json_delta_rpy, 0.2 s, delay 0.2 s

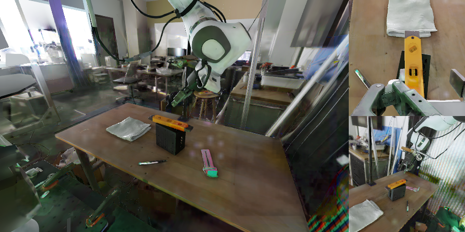R 582 -113 213, 5 64 -77, 100 -3 4, 66. Camera 61 -374 435, 79 42 -45, 48 -88 3

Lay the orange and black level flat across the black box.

{"arm": {"position": {"x": -0.3, "y": -0.5, "z": -0.2}, "rotation": {"roll": -0.1, "pitch": 0.1, "yaw": 0.1}, "grip": 0.75}}
